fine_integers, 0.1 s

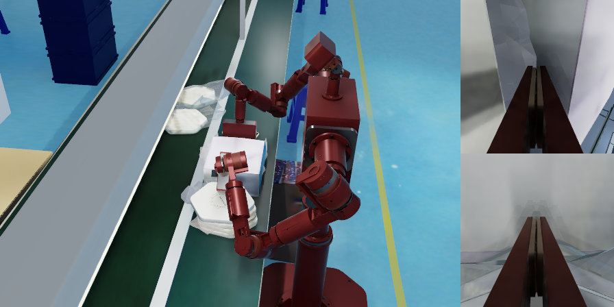R 344 -310 29, 0 11 -99, -100 0 -1, 0. L 353 -26 99, 1 -71 -71, 0 -71 71, 0. Camera 122 1552 1300, 11 -82 -56, -99 -14 0
34433,-31029,2889,-21656,21574,1151,0,35261,-2632,9923,23566,76,57,0

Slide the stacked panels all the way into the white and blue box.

34531,-30557,2952,-21650,21569,1360,0,35253,-2641,9920,23568,75,55,0
